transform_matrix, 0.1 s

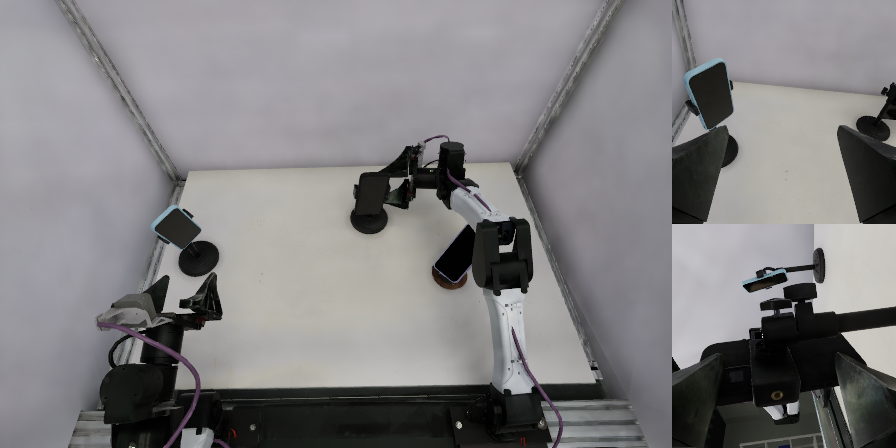R 548 -90 168, 18 98 -11, -9 -9 -99, 91. L 210 305 316, 98 0 19, -3 -99 14, 91. Camera -81 20 904, 57 2 -82, -1 -100 -2
right matrix: 0.979 -0.087 0.182 0.548 -0.190 -0.095 0.977 -0.090 -0.068 -0.992 -0.109 0.168; gripper: 0.091
left matrix: -0.193 -0.026 0.981 0.210 0.143 -0.990 0.002 0.305 0.971 0.141 0.195 0.316; gripper: 0.091

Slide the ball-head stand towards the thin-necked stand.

right matrix: 0.976 -0.078 0.204 0.547 -0.211 -0.091 0.973 -0.090 -0.058 -0.993 -0.105 0.180
left matrix: -0.194 -0.026 0.981 0.210 0.143 -0.990 0.002 0.305 0.971 0.141 0.195 0.317
